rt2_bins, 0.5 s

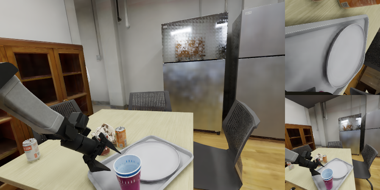R 400 -99 87, 53 -47 -71, 53 -47 71, 70. Camera -31 -349 452, 94 24 -23, 23 -97 -8

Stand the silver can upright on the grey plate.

0 129 200 185 175 126 138 0
